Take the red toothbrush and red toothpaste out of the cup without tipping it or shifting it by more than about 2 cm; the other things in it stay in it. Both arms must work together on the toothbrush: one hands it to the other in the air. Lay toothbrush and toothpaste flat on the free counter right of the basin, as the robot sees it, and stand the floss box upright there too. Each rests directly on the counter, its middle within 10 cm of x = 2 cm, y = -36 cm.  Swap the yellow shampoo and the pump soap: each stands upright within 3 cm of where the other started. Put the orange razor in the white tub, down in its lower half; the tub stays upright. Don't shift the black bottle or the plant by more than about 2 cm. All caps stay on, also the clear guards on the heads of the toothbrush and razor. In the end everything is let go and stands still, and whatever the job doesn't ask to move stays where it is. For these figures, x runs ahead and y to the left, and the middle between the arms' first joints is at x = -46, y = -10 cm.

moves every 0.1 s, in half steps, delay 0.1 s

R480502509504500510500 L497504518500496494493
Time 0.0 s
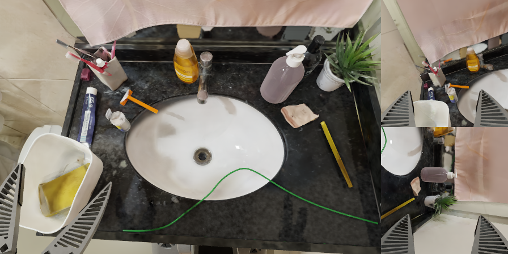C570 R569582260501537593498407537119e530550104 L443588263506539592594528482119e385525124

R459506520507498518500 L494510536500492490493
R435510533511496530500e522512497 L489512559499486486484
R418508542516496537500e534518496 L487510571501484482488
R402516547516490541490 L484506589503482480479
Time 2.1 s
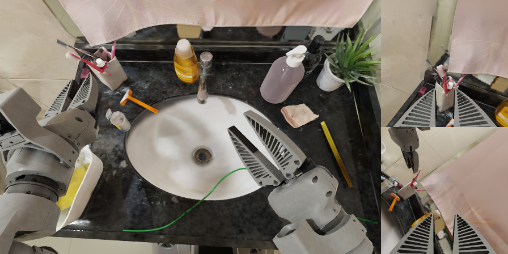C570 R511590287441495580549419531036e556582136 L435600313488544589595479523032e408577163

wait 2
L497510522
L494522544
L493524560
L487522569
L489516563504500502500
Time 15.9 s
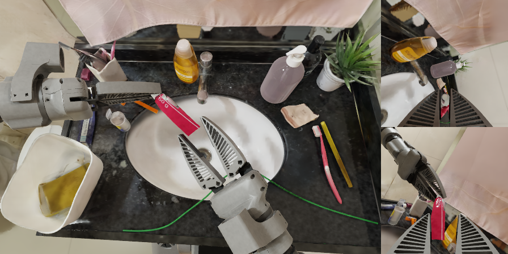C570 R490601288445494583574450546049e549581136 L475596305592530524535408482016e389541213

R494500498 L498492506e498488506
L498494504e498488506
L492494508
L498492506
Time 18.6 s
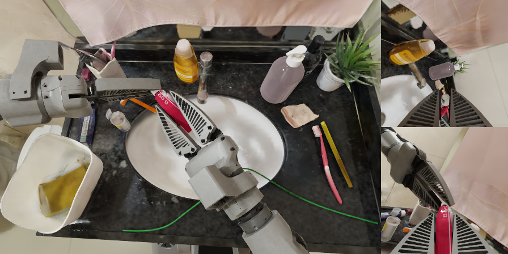C570 R478600302441496580572453551031e543584151 L475595306592529525534408481016e388537214

R502498502500500502494
R502500500500500500494
R502500500500500500494
R502500502500500500495
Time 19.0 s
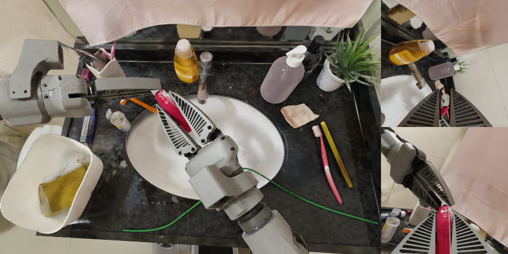C570 R478599302441496580573454551028e543584151 L475595306592529525534408481016e388537214

R502500500500500500507
L500502500500500500519
L500502500500500500519
L500502500498500500511
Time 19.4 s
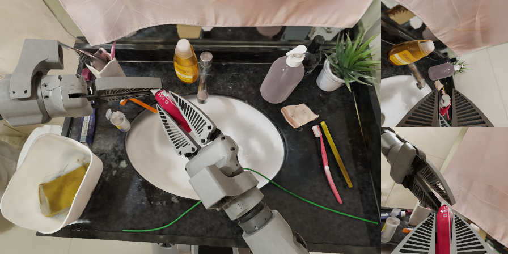C570 R478599302441496580573454551027e543584151 L475595306592529525534408481032e388537214

hold
hold
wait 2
R520506491 L486496495
R539512482498502500500 L470492491
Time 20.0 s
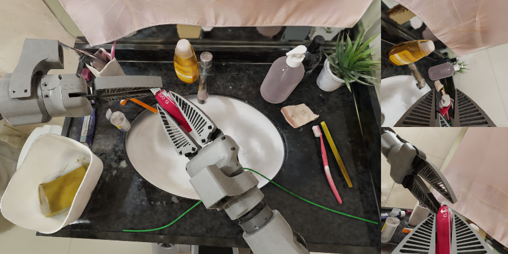C570 R479599302441496580573454551027e543584150 L475595306593528525533408481033e388536214

R563520469492508502500 L472494491510502508506
R580524460486514505500 L482500493521504513506
R598534451478522507500 L528514501533508519512e485494479
R610536447472528509500 L566528509541510524510e495510482
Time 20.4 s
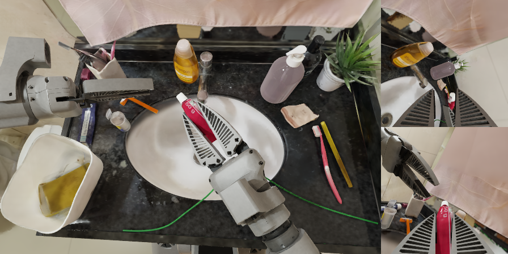C570 R493602297447499585578459548027e545582141 L472594305591532526538412472039e385535211

R613538443468530511500e464450408 L589530512543510526514
R615538443468530511500e462446418 L597530512543510524510
R617536443470530511500 L599528511545510524514
R617536443470530511500 L601528511545510524510
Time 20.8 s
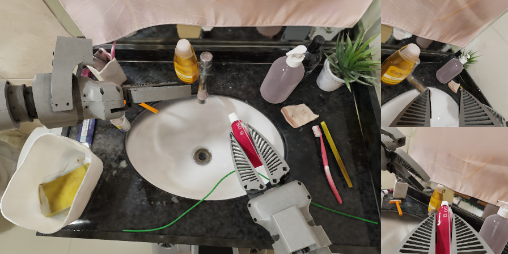C570 R517607287465513593589473537027e540573124 L489602308586540531551434445056e386539209

R616544449467534514500 L603526511545512522514
R616550457463536514500 L603522513545512522510
R603556473463538514500e478484493 L599516515543510522513
R590560488465540516500e485504515 L597512516541510520510
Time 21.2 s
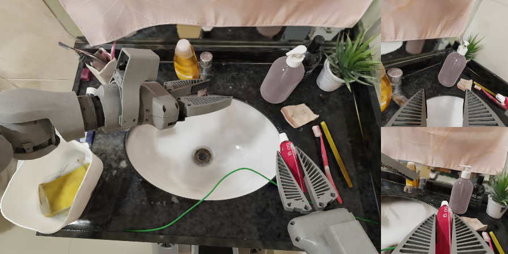C570 R545617277489536593598490515027e532565118 L510611311580546539556470423074e393547212

R560556499469532513500 L585508514537508516511e543540518
R543544512474526511500 L575502515533508513507e541536516
R529530515482520507500e494528542 L562506507525506511507
R519522513486516505500e511526532 L550504508520504509505
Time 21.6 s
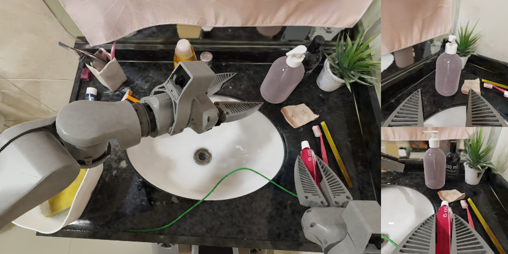C570 R555627278504552585600499496027e529568123 L524615313576546545553494416085e400553216

R506512508492506502500 L528496507512504503500
R498502506 L512492503
L500494504
L500496502
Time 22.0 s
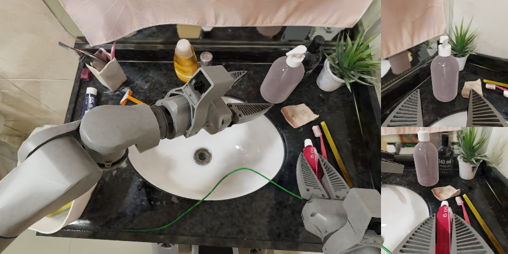C570 R556629279506555583600500493027e530570127 L528615314576545546552499415087e402555217

L500496502
hold
hold
hold
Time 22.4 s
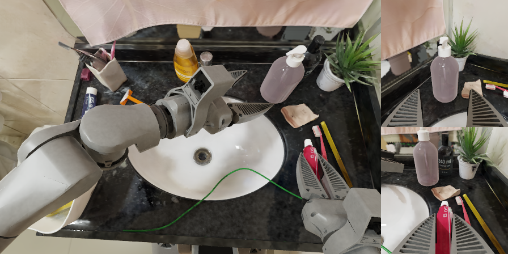C570 R556629279506555583600500493027e530571127 L528615314576545546552500415087e403555218

hold
R500506504500500500490 L517510511
R500512510 L535522522
R505512516 L551524526
R509510518e530518509 L555524531
R507510518e536520506 L555524531
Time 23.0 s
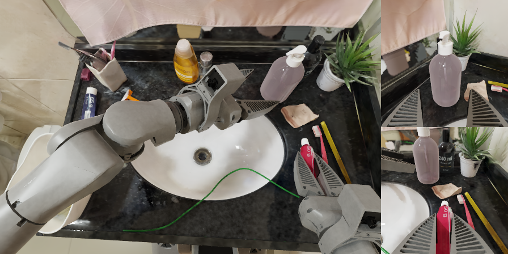C570 R555631281505555583600502493026e531572129 L535621319576545547552500415087e411557222

R511514516 L557524531
R509514514 L551520528
R509510514 L545516522
R508502510502502500514e514506501 L527506513500500500492
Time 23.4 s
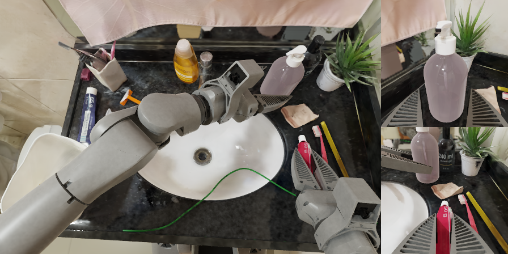C570 R556634283505556583600501494026e535575130 L544626324576545547552500415087e420559227

R506498504502502500514e514504497 L510500504500500500492
R506496502502500498509 L502500500500498500484
R504498502 L500504500500498500484
L500504498500500500484
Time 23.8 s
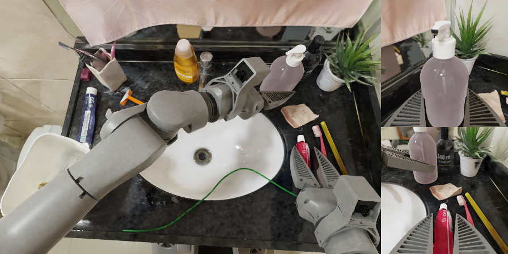C570 R557634284505555583600501493037e537576131 L546626326576545547553500415075e423559229

L500504498500500500492
L500502498500500500492
R495478486 L484486497500500500492
R489458474 L466470496
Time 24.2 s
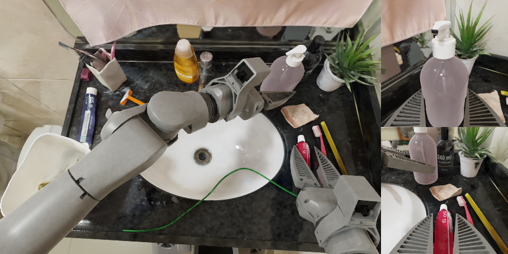C570 R557633284505555584600501493037e537575130 L546625325576545547552501415074e422559228

R465440474500494492500 L444450493
R447428478501486484500 L429442485
R419436514505472472500 L411438474498496500490
R398452545508464462500 L398438463498492502490
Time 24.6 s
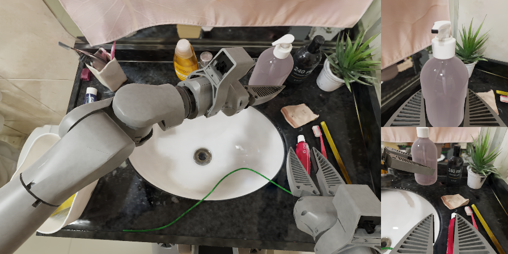C570 R547621281503553585600493501037e540574127 L534614324576544548553500415074e410556223

R393458571507460468500 L390450451500488502490e410486418
R400460581503458476500 L387458443498486502490e416484408
R406456594500458490509 L383486445496484502490
R413458602496460500509 L376500460496482502490
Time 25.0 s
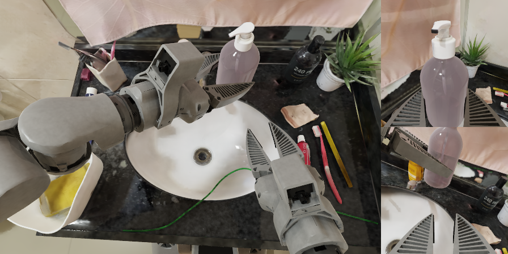C570 R521613295484552584591475533041e552584148 L508600316570544556562501422074e392550207

R415458608493460512512e516518675 L371514482496480500490
R423458614489462519508e506498680 L374524496498480500490
R431460601487468521510 L374532506498478502490
R442462591489472519507 L374536512498478500490
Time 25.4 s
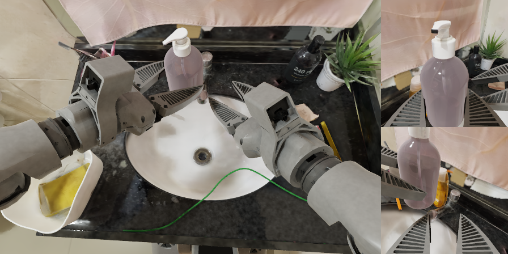C570 R505609312458556572582488557053e556586176 L485601316562544565572501431074e382543194

R457470570493480514506 L390532511498482500490e486488457
R469476555494486510500 L404530510496484500490e490494464
R481484531496492506500 L430524505498488498490
R497488514 L446516504500490498490
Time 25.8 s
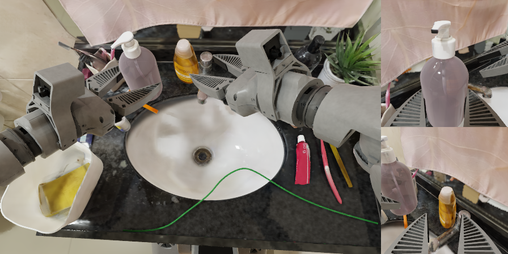C570 R497605324444555561574500568059e557582196 L463606319552545572581501441074e379540186

R498494504 L474508501
R498496502 L494502500
R498496500 L500494502
R498496500 L500494502
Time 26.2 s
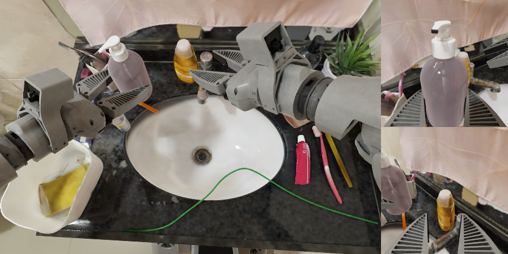C570 R496604325443555561573501568059e557581198 L458608319550545574582501443074e378540184

L500494502
L500494502
L500496502
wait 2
R489512515 L500498500500500500504
R475524529
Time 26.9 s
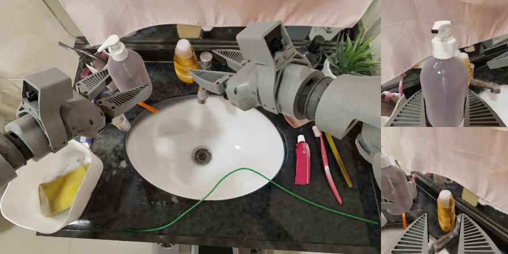C570 R496604326443555561573501568059e556580199 L458608319550545574583500444074e378540184

R468532536
R464534538
R464534540
R464534540
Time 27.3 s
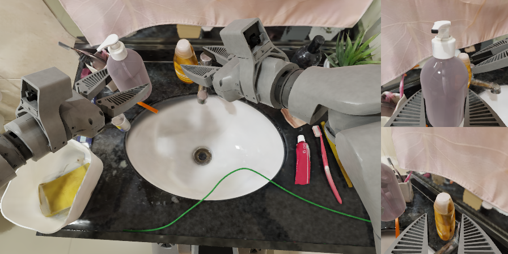C570 R490610333443555561573501568059e552579202 L458608319550545574583500444074e378540184

R468530536
R469526529
R481514515502500500494
R490506504502500500494
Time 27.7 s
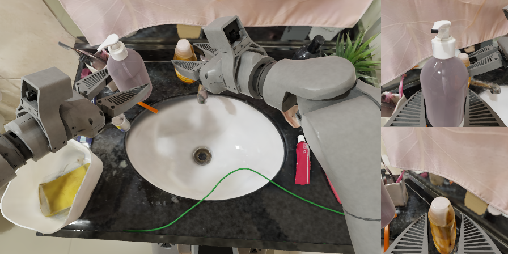C570 R485615340443555561573501568058e547576206 L458608319550545574583500444074e378539184

R496504498500500498488
R498506496498500498488
R498508496498500498488
R498508498500500498488
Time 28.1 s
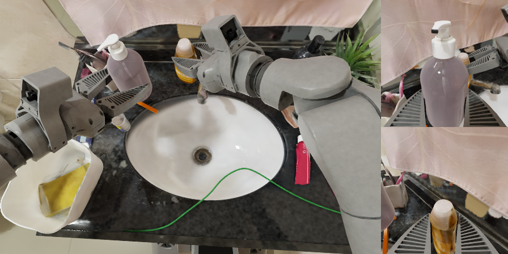C570 R484615340443554562573500568046e547576206 L458608319550545574583500444074e378539184

R500506498500500498488
R500506498500500500494
R500504498498500500494
R498482496498500500494
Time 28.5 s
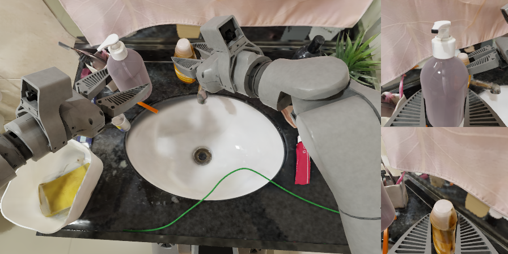C570 R484615340443554562573500568045e547576206 L458608319550545574583500444074e378539184

R494456494498500500504
R485422485504500502500
R483400477506500502500
R514408453508506506500
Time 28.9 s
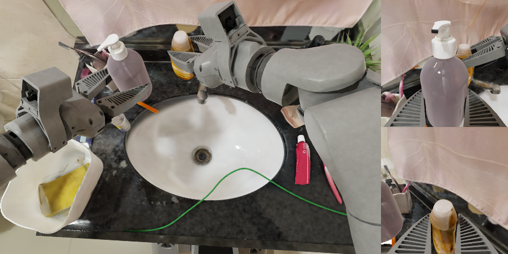C570 R482605338443554562574500568045e546576206 L458608319550545574583500444074e378539184

R547416440510512508500e499532436
R600460453506518506500e509534432
R623492468502520504500
R637518482498524500500 L515506511500504500500
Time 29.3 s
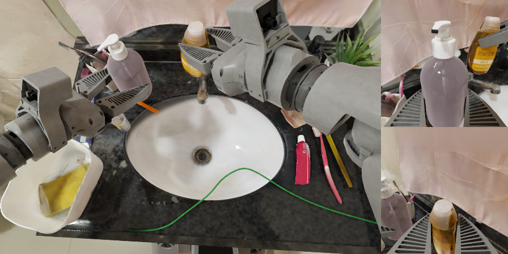C570 R495591329447547570579500561045e547580197 L458608319550545574583500444074e379540185

R635528484498524500500 L531510521500506500500
R630550492496524498500 L546508538500510500500
R620568499492524494500 L558508549502512500500
R602566503492522494500e487504477 L565510561504512500500
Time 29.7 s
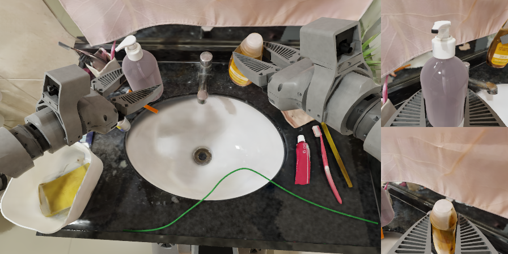C570 R521598327459550577588501547045e551584188 L466612323555546570579499439074e382544191

R586562504494518496500e481502483 L571514563504512500500
R554546502496512500500 L561516557504508500500
R544534502496510498500 L550518550502506498500
R528516505498506498500 L536516534
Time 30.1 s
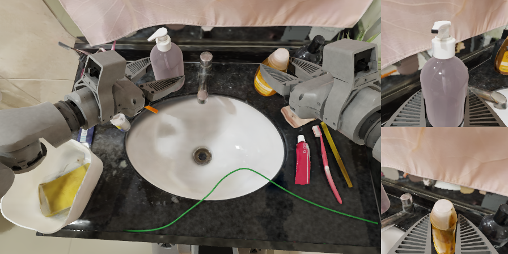C570 R536609328469554578593501536045e549585185 L478619332559546566574500433074e390551203

R514504503 L525510527
R510496504 L515506513
R508494504 L508500506
R508496504 L502496502
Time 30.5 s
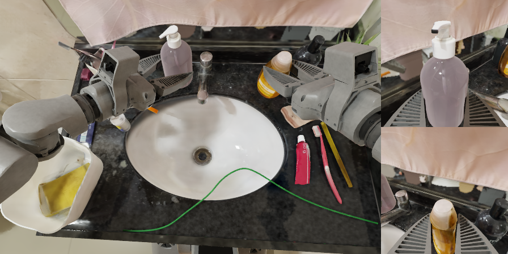C570 R538611328470555578594501535045e549585185 L482621336560545566574499433074e394554207

R508496504
R506496504
R504496502
R502496502
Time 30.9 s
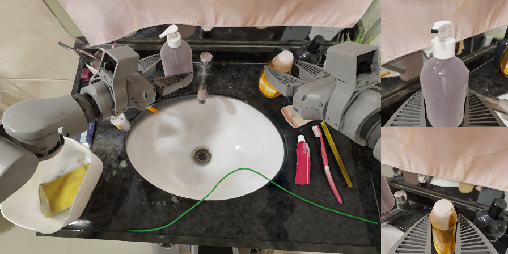C570 R539611328471555578594501534045e549585185 L482621336560545566574499433074e394554207

hold
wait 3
R508508502 L502510502
R516516501 L502520504
R516522499 L504520504
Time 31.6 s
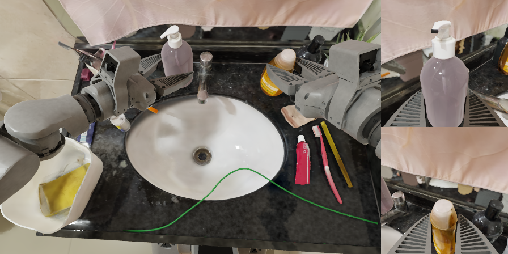C570 R542611329472555579594500534045e550585185 L483623336560545566574500432074e395555208

R510524498 L504518504
R504516496500498502519 L502510502502498500517
R498510494500498500519 L500502500500498500517
R494508494498498500512 L500502498500500500511
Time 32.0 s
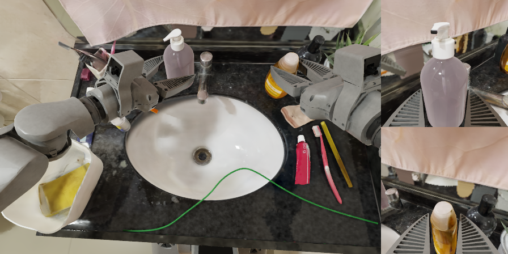C570 R544613329472554579594499534056e551585184 L483625337560545566574500433083e396556208

R494506496 L498504500
R492506496 L496504500
R492506494
R492506496
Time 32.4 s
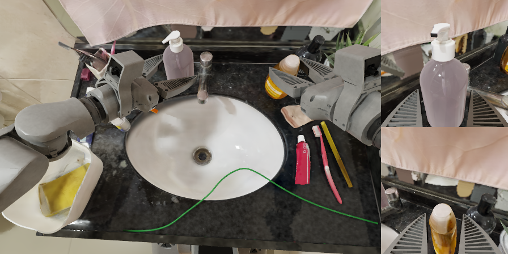C570 R544614329472554579594499534062e551585184 L483625337560545566574501433089e396556208

R499492480 L485492485
R506478464 L470480467
R511466443 L452474448496506508500
R515458429500498500500e510508459 L441474437495512516500
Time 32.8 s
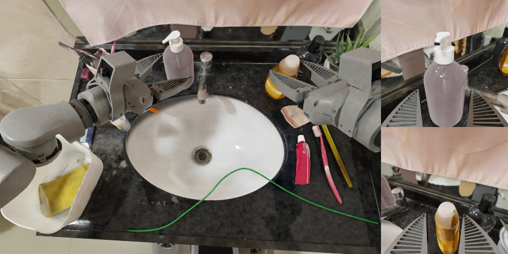C570 R543610324471554579594500535062e552586181 L480621333560545566573501432089e392553205

R471474435500482500500e516506463 L446482448493526530494
R422494448502466502500 L454494462490536541494
R394506459504458500500 L457486490492538544488
R386510465504458500500 L464480506494538544489
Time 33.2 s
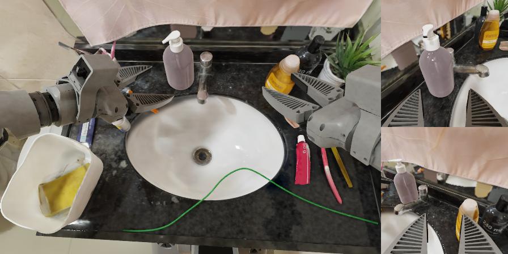C570 R533606312457553573587501550062e556587176 L470620322561562549556511418080e385540206

R386516469502462500500 L468476511494538542488
R387516471502464500500 L473470515496538540492
R387516475504470502500 L477470515496538540488
R387520477504476502500e470500499 L481470513496538540492
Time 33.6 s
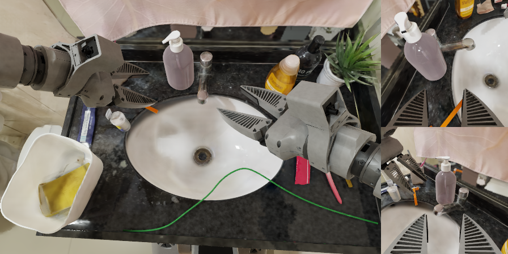C570 R508609304438552559570501572062e558587175 L463621319548583527524517405062e390530221

R385524475502480502500e460498496 L485470513496540540489
R385524477502482502500 L485474513494540540493
R389524479504484502495 L484476511494540540489
R393524483504484502495 L486476509494542540493e569410567
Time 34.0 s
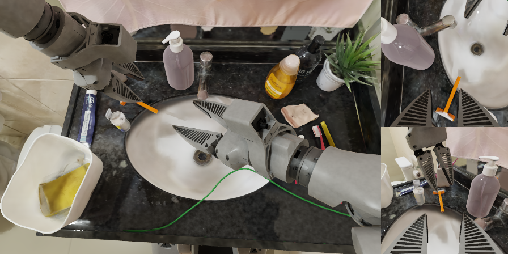C570 R484615298429550549558501582061e552587175 L457620318525596510491513401046e400520235

R405520484502486502500 L486474511496538536490e575396561
R417516488502488500500 L487458525499534532494
R436512493504490500500 L495460526501528526494
R450508496504494500500 L501474512499524522500
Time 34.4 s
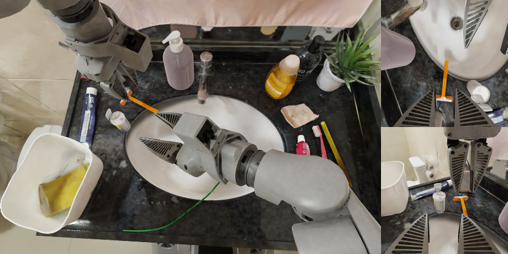C570 R464620293424549542549501587057e547586175 L451620318500600501464501407033e414505246

R474502501 L504482508500514510500
R494498504 L510486508
R502498508 L504496502
R502498506
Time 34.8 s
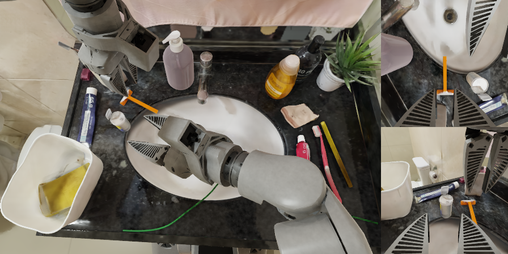C570 R459621292423549541547501588057e545586176 L451617319492600501456498410031e421500249

R502498506
R502498506
R502498504
hold
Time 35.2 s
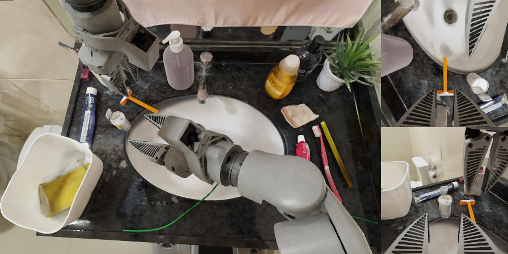C570 R460621293423549541547500588057e545585176 L452617319493600501456498410031e421501249

hold
R486508511 L498518500
R471518517 L496536500
R457526520500498500495 L496550498
R453528524500498500495 L496554496e526508509
R451526524500498502495 L494552496498500502495e531506511
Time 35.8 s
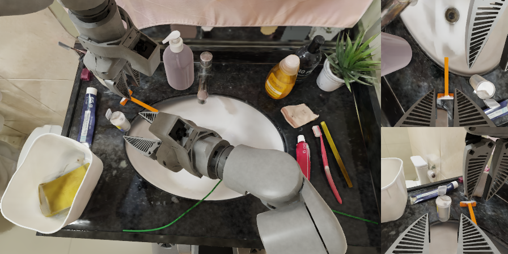C570 R454625297424549541547499588053e542584179 L451624319494600501456498410031e422503249

R449524522 L500536508502500500495
R455520518 L500542504500502500494
R461514516 L496548494
R476506507498500502495 L498530494500500502490
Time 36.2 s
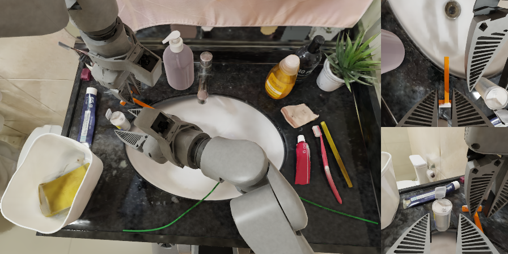C570 R446631302423549541547499588049e537582185 L451632320494600501456498410023e426505250

R488498501498500502495 L496514496500500502490e510498504
R494498496498500500490 L496504500500500502491e510494504
R496500496498500500490 L502494506500500500494
R498500496500500500490 L502498500500500500495
